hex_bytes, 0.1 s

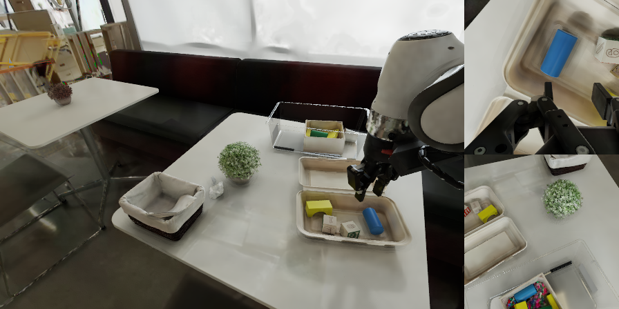R 288 432 438, -1 100 2, -96 -1 -29, 47. Camera 523, -4 56 83, 100 8 0

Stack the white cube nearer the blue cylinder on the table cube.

86187D8077F180082174B
